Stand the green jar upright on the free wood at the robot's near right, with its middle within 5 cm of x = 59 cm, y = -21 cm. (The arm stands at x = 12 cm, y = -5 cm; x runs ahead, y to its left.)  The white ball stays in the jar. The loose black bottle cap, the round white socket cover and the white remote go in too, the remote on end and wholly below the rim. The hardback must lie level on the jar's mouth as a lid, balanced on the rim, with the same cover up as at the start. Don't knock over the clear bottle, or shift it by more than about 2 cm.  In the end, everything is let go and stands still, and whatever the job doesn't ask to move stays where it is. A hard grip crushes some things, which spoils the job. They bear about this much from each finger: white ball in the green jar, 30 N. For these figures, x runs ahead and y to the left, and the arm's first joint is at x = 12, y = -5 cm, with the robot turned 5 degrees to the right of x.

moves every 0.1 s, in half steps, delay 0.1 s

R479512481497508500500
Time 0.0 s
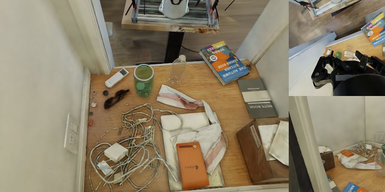C563 R541624418473596491590522463088e560546542

R459524464495516497500
R441532453493522495500
R428538443493524495492
R421540439493526498492
R424538439493526498494
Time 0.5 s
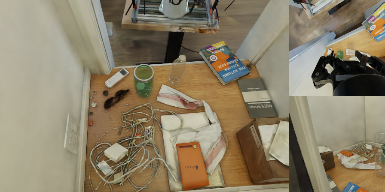C563 R533630411475596489586518453079e561543535

R424536436493528498500
R424534433493528498500
R426530435493526498500
R424532433493526498493
R422532430495526497493
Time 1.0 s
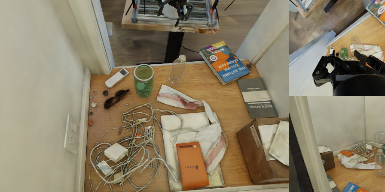C563 R521637401475596488578513439079e560537520

R424532433495526497494
R423532429495526497500
R422534427493528498500
R425534430493526498500
R422536430493526498492
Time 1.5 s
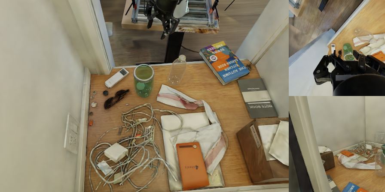C563 R509643391476596488568508427073e554534504

R423536432493526498492
R427534433493526498494
R443524446496520498500
R450520454496516498500
R455516457494514500500
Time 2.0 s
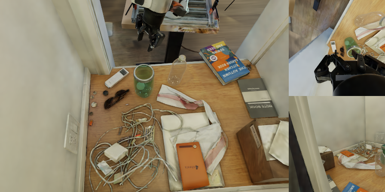C563 R499650382477597488558504418065e547533491

R458512463496512501500
R460510468496512501500
R464508470496510501500
R468506475497510503500
R469506476498508501500
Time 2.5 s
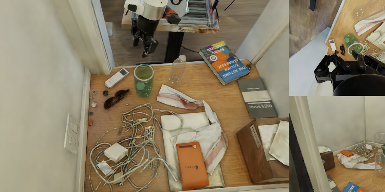C563 R494652377477596487552501415065e542534485

R471506478498508501500
R472506479498506501500
R472504482497506503500
R477502485
R480500488
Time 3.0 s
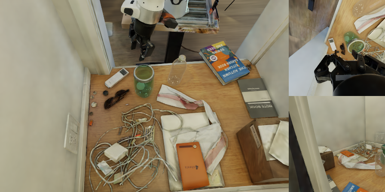C563 R492653375477597487550500413065e540535482

R484498490
R485496492
R486496493
R486496493
R488496495
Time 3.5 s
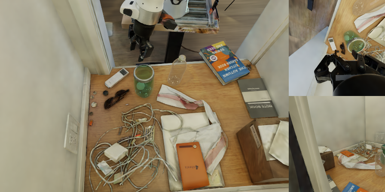C563 R491653375476596487549500413065e540535481

R492498497
R496500498
hold
hold
hold
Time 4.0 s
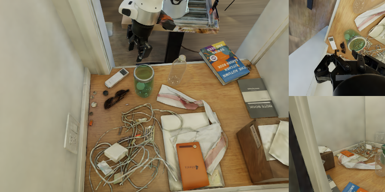C563 R490653374476596486549500413065e539535481

hold
R477498519500490500500
R454494539498480501500
R456496541498478501500
R452500557498474501500
R454502566498468501500
R462500564497468503500
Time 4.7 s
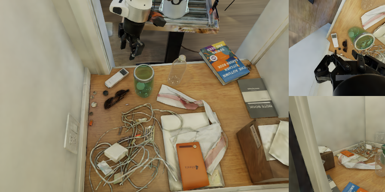C563 R480654379476596483559501419065e538535482

R470522560497474503500
R479546552497480500500
R491552542499486498500
R501570528499490498500
R503582516499494498500
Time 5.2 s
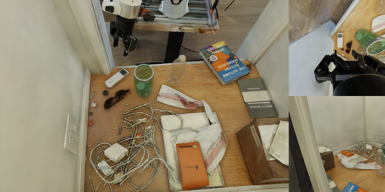C563 R474661386477595479567500426065e535536482

R505586509
R504594507
R502596506
R501590504
R503566500
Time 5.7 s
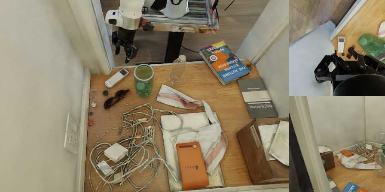C563 R474678388477595479569500428065e528539474

R503554497
R502542493
R501536492
R502532493
R500528494
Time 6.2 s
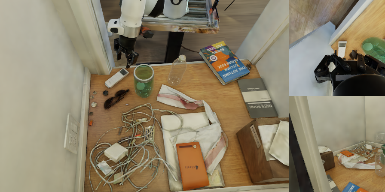C563 R474686388478595479569500427065e523543468

R500524494
R500520494
R500518494
R500518494
R499514496
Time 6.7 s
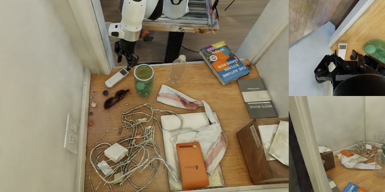C563 R474691388478595479569500427065e522545464

R499510496
R499504496
R499500496
R500498494
R502496496
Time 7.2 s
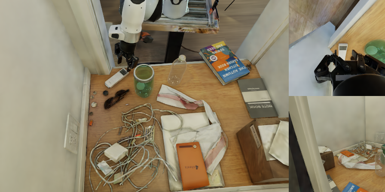C563 R474693388478595479569500427065e521546462

R502498496
R502498499
hold
hold
hold
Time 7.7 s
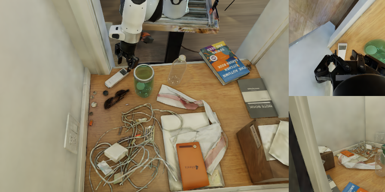C563 R474693387477595479569500427065e522547460

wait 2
R498530501
R497560503
R498560501
R499556498
R495544494
R494528492
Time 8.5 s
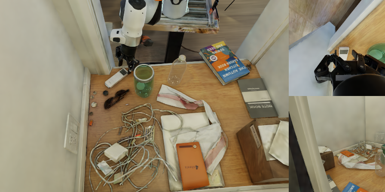C563 R474700388478595479569500427065e521550456

R495520494
R496512495
R497506497
R497504497
hold
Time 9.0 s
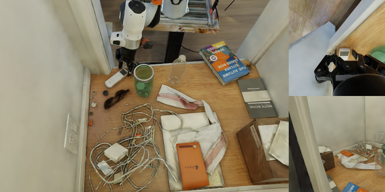C563 R474703388478595479569500427065e521553452

hold
hold
R500502500500500500460
R500500500500500500460
R500500500500500500460
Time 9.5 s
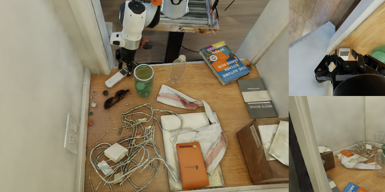C563 R474703388477595479569500427053e521553452

R500500500500500500460
R500500500500500500460
R501500502500500500460
R501500502500500500460
hold
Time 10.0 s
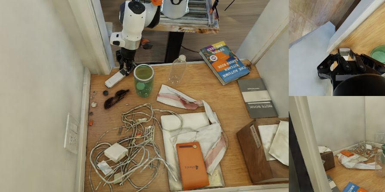C563 R474703387477595479569500427043e521552453

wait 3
R502454499
R502408499
R506370498513490497490
R504344505526482496490
R506332510537472497490
R512332511543466495490
R519344510544464494490
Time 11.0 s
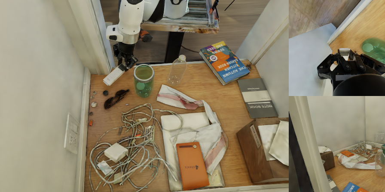C563 R474681384480597489575508434043e523543467

R526356506545464491490
R525364502545464491490
R526368499545464488490
R527376495545464485490
R532382488545464485490
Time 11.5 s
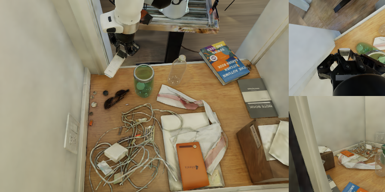C563 R476657384481597514586523455043e530539473

R535398483544462484490
R537416476545462482490
R533434474547462484490
R529446472548462485490
R528456471548464485490
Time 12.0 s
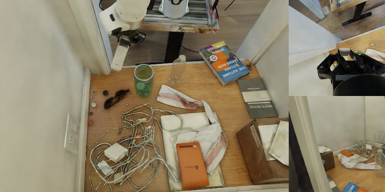C563 R481640382481591536594527481043e530542466

R528458468548464482490
R530462467548464482490
R530462464548464482490
R531468463548464482490
R536472462548464482490
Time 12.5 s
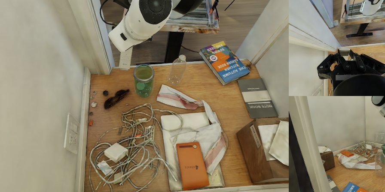C563 R485633378474579556596526508043e527551452

R537478460547466481490
R539480459547466481490
R540486458545468482490
R537492460543472482490
R534496466535478483490
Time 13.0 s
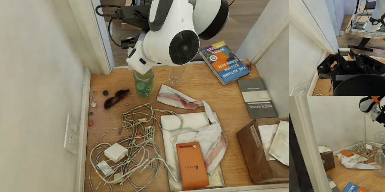C563 R491630372463562569593517534043e530564438

R529498472530482482490
R522498479525486484490
R518496484523488483490
R518494487521490485490
R520496486521490485490
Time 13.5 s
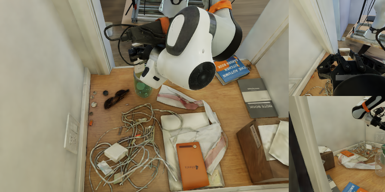C563 R494632367458553573589509544043e534575429

R521496487520490486490
R518496493514494485490
R513496497510496487490
R510492502508498488490
R507488505508500488490
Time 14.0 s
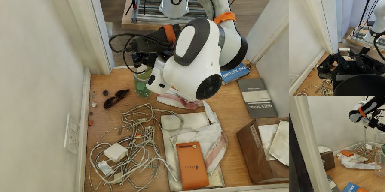C563 R496633365455550574587506548043e536581425

R505488506508500488490
R507490505508500488490
R508494503505498490490
R507498502503498492490
R506500500
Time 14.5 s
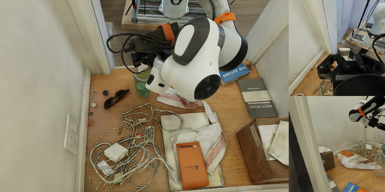C563 R496631366457549576587501549043e537582425

R504500502
hold
hold
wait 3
R505532496
R508560491
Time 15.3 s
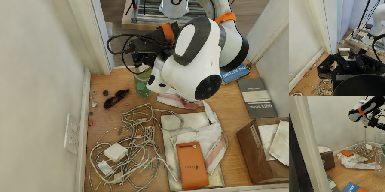C563 R496631366458550576587499549043e537583424

R505562490
R504580483
R506588479495502504490
R506572479494502505490
R507576478494502505490
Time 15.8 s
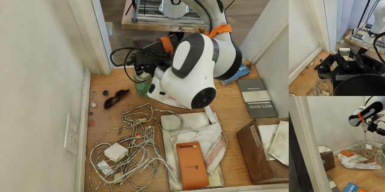C563 R498644365458548577587497549043e537588422

R509582474493502504490
R506568476493500504490
R505560478493500504490
R503552479494502502490
R501536483494502502490
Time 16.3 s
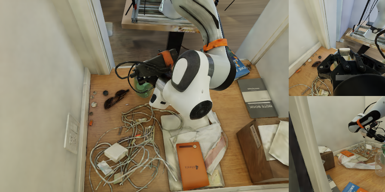C563 R499655363458548577587497549043e537596420

R500528484493502504490e508528494
R500518487494500502490
R500510487494500502490
R501506489494500502514
R499506490495500504511
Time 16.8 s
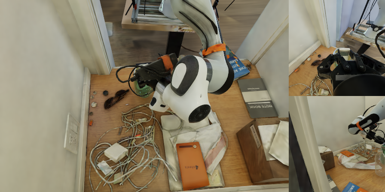C563 R499658362459549577587497549043e538599419

R498506491495500504511
R498508491495500504506
R499508493
R500508494
R500504497
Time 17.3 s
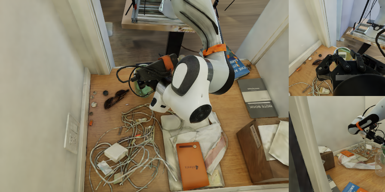C563 R499658361458549576587499549054e538599419

hold
hold
hold
hold
R503494497491512502500
R505488493480524504500
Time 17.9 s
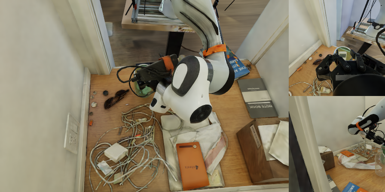C563 R499659361458550576588501548054e538599419

R508482491473534505500
R508478491470538505500
R505478490468540506500
R508478491468542506500
R509480492467540505500
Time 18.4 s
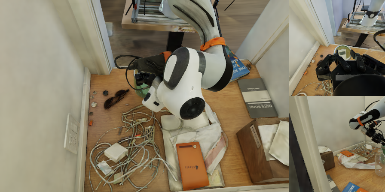C563 R501657358472563573596513526054e535598420

R509480495467540505500
R507480502468540506500
R508478509471540506500
R509480516472538508495
R511480522472538508495
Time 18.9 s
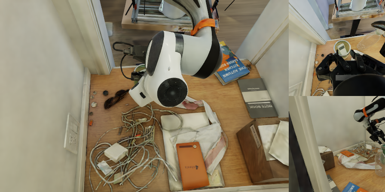C563 R501656353488578561598519495053e528587425

R512482526474536509494
R513482531474536509500
R514484535474536509500
R516484537474536509500
R515486540474536509500
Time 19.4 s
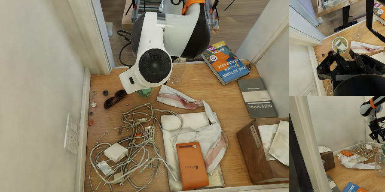C563 R502655350498589545592519466047e523572434

R515486540474536509500
R515488540474536509495
R517490541474538509495
R517492541472538511494
R518492543472536511500
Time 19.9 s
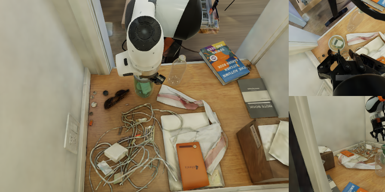C563 R502654348504597525579513440042e522559445

R516492544472536511500
R518492545472536511500
R518494545472536511500
R518496545472536511500
R516498547484526509500
